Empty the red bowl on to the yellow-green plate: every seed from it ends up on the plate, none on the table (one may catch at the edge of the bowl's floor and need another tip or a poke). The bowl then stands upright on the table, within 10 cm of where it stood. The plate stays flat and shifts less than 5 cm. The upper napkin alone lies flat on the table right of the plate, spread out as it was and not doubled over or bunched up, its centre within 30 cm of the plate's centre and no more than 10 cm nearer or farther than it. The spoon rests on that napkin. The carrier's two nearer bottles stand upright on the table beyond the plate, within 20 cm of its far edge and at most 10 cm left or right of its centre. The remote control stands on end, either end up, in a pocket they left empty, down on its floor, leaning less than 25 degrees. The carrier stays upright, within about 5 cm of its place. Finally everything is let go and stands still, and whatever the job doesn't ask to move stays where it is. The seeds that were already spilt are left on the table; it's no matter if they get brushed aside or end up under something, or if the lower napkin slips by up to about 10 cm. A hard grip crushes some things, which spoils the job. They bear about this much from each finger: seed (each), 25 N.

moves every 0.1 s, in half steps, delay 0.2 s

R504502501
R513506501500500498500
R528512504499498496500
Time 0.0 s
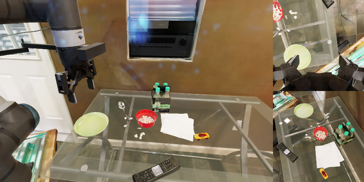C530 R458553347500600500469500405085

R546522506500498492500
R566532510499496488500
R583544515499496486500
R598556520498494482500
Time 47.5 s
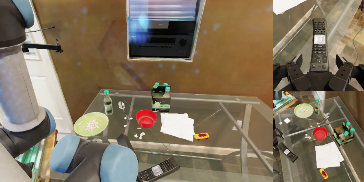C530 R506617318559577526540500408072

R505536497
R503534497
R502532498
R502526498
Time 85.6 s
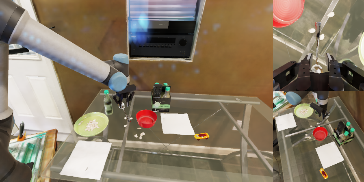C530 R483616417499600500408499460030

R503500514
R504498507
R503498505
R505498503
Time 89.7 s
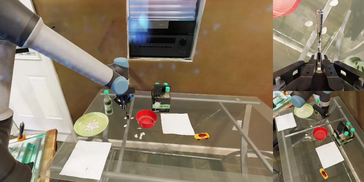C530 R482620421499600500407499463006

R505480503
R505486503
R503492503
R503496503
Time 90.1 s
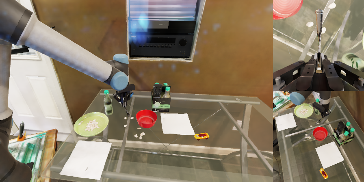C530 R482617421500600500407500463006

hold
hold
R498504500
R498504500
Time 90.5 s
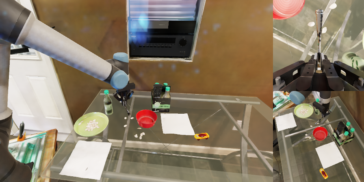C530 R483615422500600500407500463006

R498504500
R498504498
R498504498
R498504498
R498504498
R498504498
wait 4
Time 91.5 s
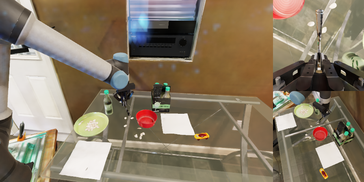C530 R483616422500600500407500463006

hold
R502498489
R503490458500496500494
R503482411500494500494
R500470357500488500494
R488464304500486500494
R469462263500482500494
R444468238500478500494
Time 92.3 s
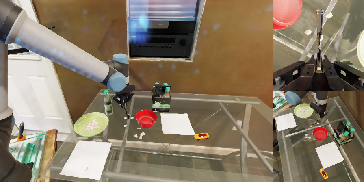C530 R482615413500600500408499460006

R447478292502482498494
R426488291502482498494
R405500295502480498494
R380514295500480498494
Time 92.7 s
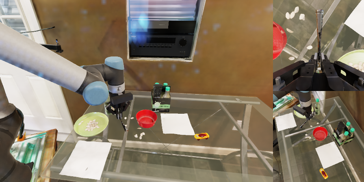C530 R478611384499600500412499453006

R363526302500478500494
R356538326500478500494
R363544358500480500494
R381544393500484498494
